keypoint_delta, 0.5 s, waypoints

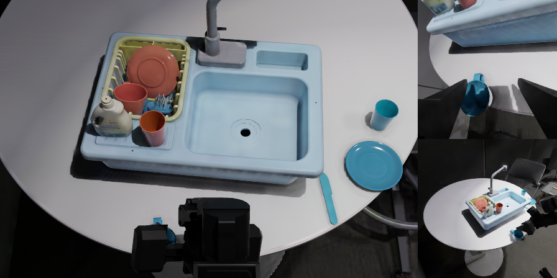R -49 736 268, -36 66 66, 92 36 14, 75. Camera 799, -1 86 50, 100 1 0

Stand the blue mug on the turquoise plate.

R455504496515537478512505493
